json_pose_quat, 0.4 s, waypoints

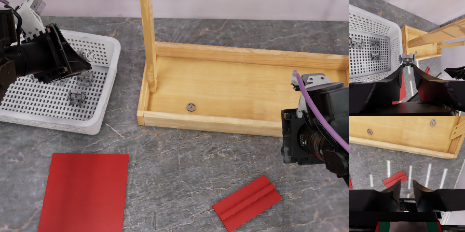R 271 -233 173, 56 5 -82, 11 -99 1, 36. L 430 215 211, 66 -47 -58, -7 -81 58, 31. Camera -23 -3 841, 47 2 -88, 3 -100 0
{"right": {"position": [0.271, -0.233, 0.173], "rotation": [0.011, -0.954, -0.053, -0.296], "gripper": 0.036}, "left": {"position": [0.430, 0.215, 0.211], "rotation": [0.298, 0.886, 0.078, 0.346], "gripper": 0.031}}

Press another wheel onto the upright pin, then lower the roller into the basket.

{"right": {"rotation": [0.012, -0.954, -0.054, -0.296], "gripper": 0.037}, "left": {"position": [0.452, 0.306, 0.208], "rotation": [0.216, 0.920, -0.033, 0.327], "gripper": 0.000}}
